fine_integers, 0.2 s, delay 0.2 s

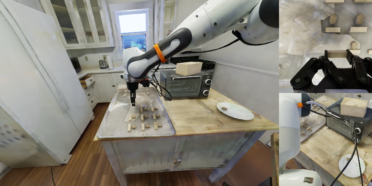R 734 214 85, 5 3 -100, -80 60 -2, 50. Camera 298 483 428, 71 -53 -47, -63 -78 -7
73379,21399,8545,-13820,27565,27,5049

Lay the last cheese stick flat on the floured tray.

75146,22793,4169,-13627,27584,-83,1101
